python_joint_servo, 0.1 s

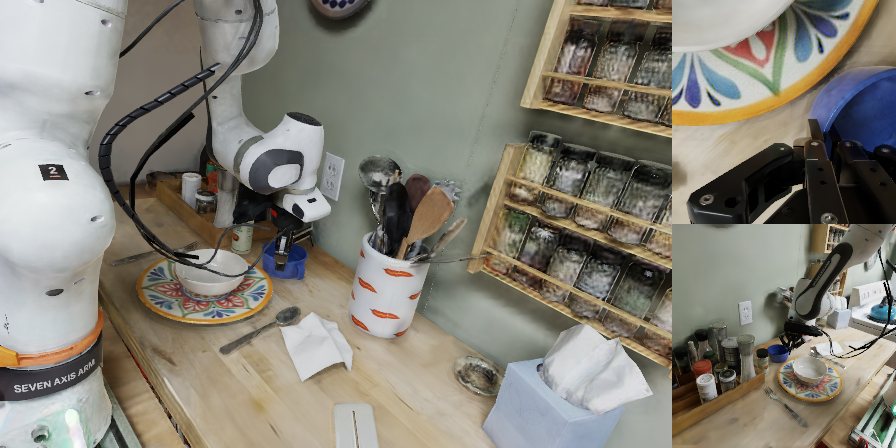R joints -2 8 17 -147 13 164 46, 465 140 42, 10 14 -98, 68 72 17, 6. Camera -86 -514 513, 68 63 -38, 72 -67 18
arm.servo_j([-0.030, 0.147, 0.305, -2.558, 0.226, 2.859, 0.795])
arm.gripper.move(0.006)

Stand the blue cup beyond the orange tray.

arm.servo_j([-0.037, 0.175, 0.310, -2.530, 0.226, 2.862, 0.764])
arm.gripper.move(0.000)
